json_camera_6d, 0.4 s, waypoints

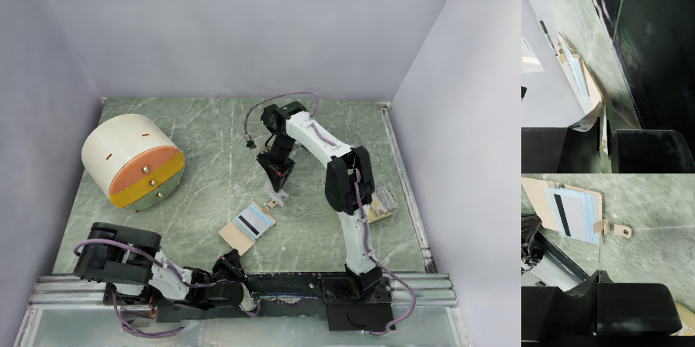R 47 40 965, -31 73 61, 60 -35 72, 1. L -74 244 947, 52 -26 82, -40 77 50, 3. Camera 948, 4 -52 -85
{"right": {"position": [0.047, 0.040, 0.965], "rotation": [-0.740, -0.589, 0.326, 0.597, -0.351, 0.721], "gripper": 0.001}, "left": {"position": [-0.074, 0.244, 0.947], "rotation": [0.757, 0.585, -0.291, -0.401, 0.768, 0.500], "gripper": 0.003}}

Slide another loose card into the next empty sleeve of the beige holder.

{"right": {"position": [0.031, 0.066, 0.983], "rotation": [-0.752, -0.572, 0.328, 0.465, -0.109, 0.879], "gripper": 0.000}, "left": {"position": [-0.074, 0.243, 0.947], "rotation": [0.758, 0.584, -0.291, -0.400, 0.768, 0.500], "gripper": 0.000}}
